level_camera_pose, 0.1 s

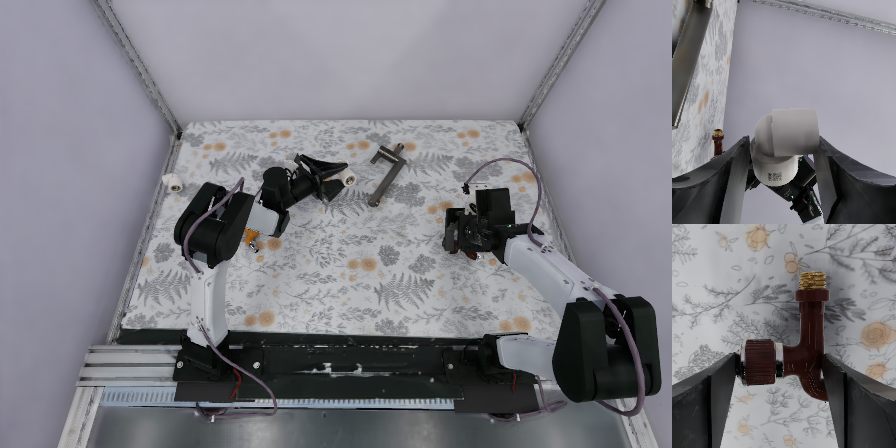R 295 793 395, -5 83 56, 100 6 1, 69. L -2 725 561, 79 2 61, -12 -98 18, 49. Camera 853, -2 87 49, 100 2 0
R574698349495583556600506501069 L500681390579502561488402518049

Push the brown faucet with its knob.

R572702352489578562599508508048 L500681390579502561488402518006
